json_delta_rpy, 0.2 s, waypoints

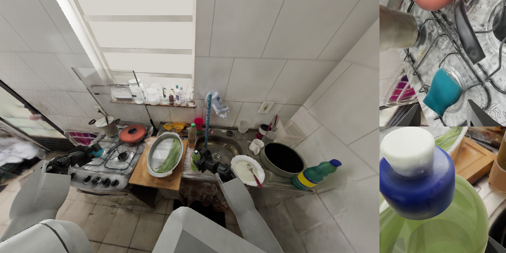R 469 184 148, 31 83 -46, 92 -38 -6, 57. L 198 761 235, 61 46 -64, -26 -65 -71, 35. Base. Head 25 46. Camera 128 79 794, 65 30 -70, 43 -90 0

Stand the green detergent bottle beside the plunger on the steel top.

{"right": {"position": {"x": 0.7, "y": -0.4, "z": -6.3}, "rotation": {"roll": 0.0, "pitch": 0.0, "yaw": -0.2}, "grip": 0.50}, "left": {"position": {"x": 0.0, "y": 0.0, "z": 0.1}, "rotation": {"roll": 0.1, "pitch": -0.1, "yaw": -0.1}, "grip": 0.40}}
